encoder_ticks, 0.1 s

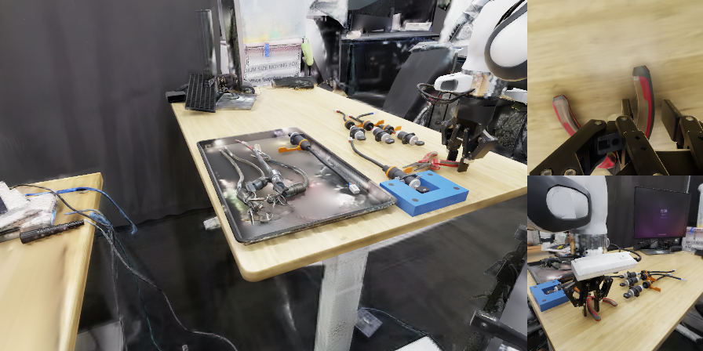R joints -71 17 35 -147 -25 157 -76, 374 -233 17, 0 0 -100, -87 50 0, 34. Camera 206 534 346, 66 -58 -48, -67 -74 -3
1241,2237,2441,380,1766,3839,1180,34

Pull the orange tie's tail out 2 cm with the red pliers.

1202,2188,2497,374,1850,3804,1119,34
